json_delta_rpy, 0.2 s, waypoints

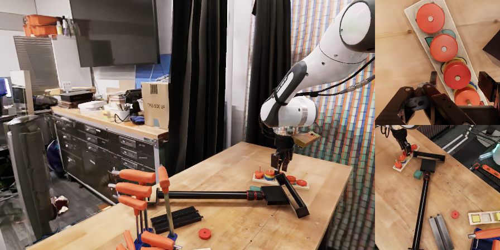R 465 -394 52, 0 0 -100, 8 100 0, 52. Camera 153 463 475, 68 -69 -25, -72 -70 -2

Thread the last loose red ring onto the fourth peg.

{"arm": {"position": {"x": 0.7, "y": 31.4, "z": 45.1}, "rotation": {"roll": 0.1, "pitch": -0.7, "yaw": 1.8}, "grip": 0.65}}
